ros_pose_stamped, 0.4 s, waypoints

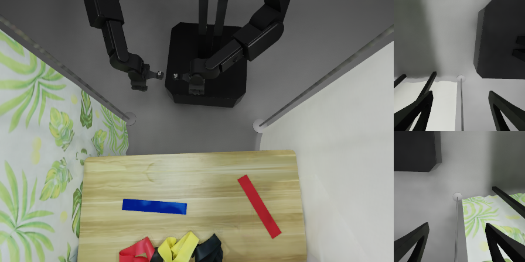R 460 -293 71, 0 0 -100, 100 2 0, 73. L 456 -42 71, 1 0 -100, -100 -2 -1, 73. Base. Camera 853 -10 1028, -19 -2 -98, -8 100 0
right_pose: {position: {x: 0.4597, y: -0.2930, z: 0.0712}, orientation: {x: 0.700, y: 0.714, z: 0.001, w: 0.002}}
right_gripper: {position: 0.0733}
left_pose: {position: {x: 0.4564, y: -0.0420, z: 0.0713}, orientation: {x: -0.714, y: 0.701, z: -0.002, w: 0.001}}
left_gripper: {position: 0.0726}
base: {forward: 0.0000, left: 0.0000, turn_left: 0.000}

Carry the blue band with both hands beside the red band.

right_pose: {position: {x: 0.4597, y: -0.2930, z: 0.0713}, orientation: {x: 0.700, y: 0.714, z: 0.000, w: 0.002}}
right_gripper: {position: 0.0743}
left_pose: {position: {x: 0.4564, y: -0.0420, z: 0.0713}, orientation: {x: -0.714, y: 0.700, z: -0.003, w: 0.001}}
left_gripper: {position: 0.0736}
base: {forward: 0.0201, left: -0.0002, turn_left: 0.000}
